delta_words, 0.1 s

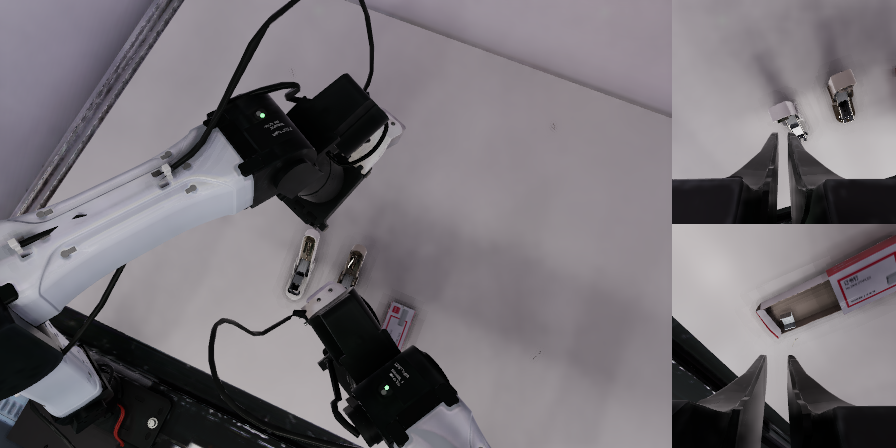R 57 688 6, -9 98 17, 78 -4 63, 14. L -14 616 223, 26 94 22, 70 -3 -72, 3. Camera 759, 1 95 31, 100 -1 0

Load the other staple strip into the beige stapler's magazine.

R left 1 down 7 away 4 tipnear 8 ccw 12 tipright 4 close 1 L left 3 down 20 away 17 tipnear 2 ccw 16 tipleft 4 close 1
